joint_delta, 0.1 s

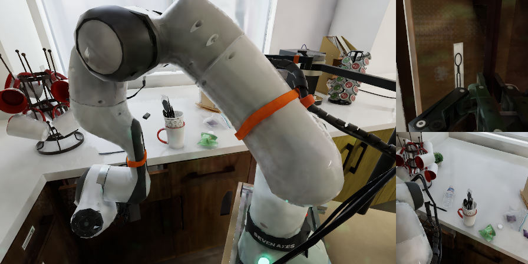R joints 2 47 1 -120 -110 132 73, 557 -100 181, 43 -68 -60, -33 50 -80, 14. Camera 65 347 802, 28 -83 -48, -95 -31 0

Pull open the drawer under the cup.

R558474554429565446544486
